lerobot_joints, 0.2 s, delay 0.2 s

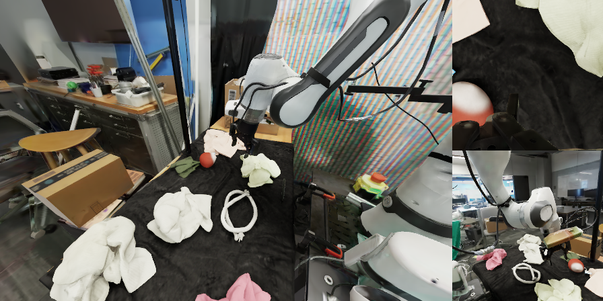R joints -21 7 22 -141 -19 158 -53, 526 4 140, 19 -7 -98, -92 33 -20, 70. Camera 330 459 481, 41 -71 -57, -86 -52 3
{"j1.pos": -21.4, "j2.pos": 6.7, "j3.pos": 21.8, "j4.pos": -141.1, "j5.pos": -19.3, "j6.pos": 158.5, "j7.pos": -52.8, "grip.pos": 85}

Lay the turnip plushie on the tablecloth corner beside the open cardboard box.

{"j1.pos": -18.5, "j2.pos": 19.0, "j3.pos": 17.5, "j4.pos": -129.7, "j5.pos": -23.0, "j6.pos": 165.2, "j7.pos": -40.5, "grip.pos": 97}
